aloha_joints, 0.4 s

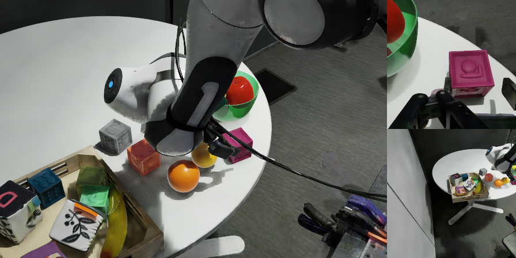R joints 4 46 -8 -105 -38 118 -32, 509 -170 55, -38 -62 -69, -85 52 1, 67. Camera 121 525 824, 42 -60 -68, -82 -57 0
[0.074, 0.794, -0.133, -1.825, -0.671, 2.063, -0.559, 0.76]

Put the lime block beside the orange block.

[0.090, 0.617, -0.077, -1.923, -0.688, 2.157, -0.686, 0.76]
